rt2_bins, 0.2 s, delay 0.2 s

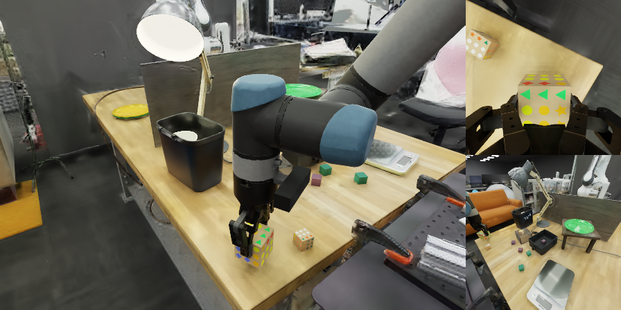R 427 286 64, 0 0 -100, -35 94 0, 52. Camera 136 555 466, 69 -53 -48, -62 -79 -2

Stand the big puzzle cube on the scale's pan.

0 132 106 154 128 128 122 219
